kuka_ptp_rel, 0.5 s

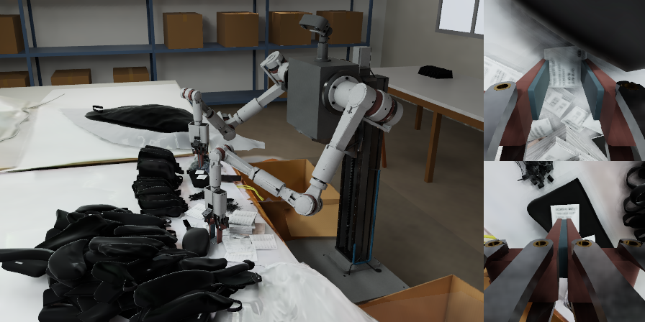R joints 138 -70 -110 -97 39 138 -24, 412 -323 119, -5 -5 -100, 79 -61 0, 0. L joints -117 -89 139 -93 -22 109 -76, 497 172 15, 1 0 -100, 38 -93 1, 30. Camera 946 1676 884, -32 -88 -34, -94 34 0

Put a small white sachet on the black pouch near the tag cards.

L: PTP_REL {A1 -1.41, A2 -0.12, A3 -0.54, A4 -2.40, A5 -1.08, A6 3.35, A7 -0.83}
L: GRIP(19.5)
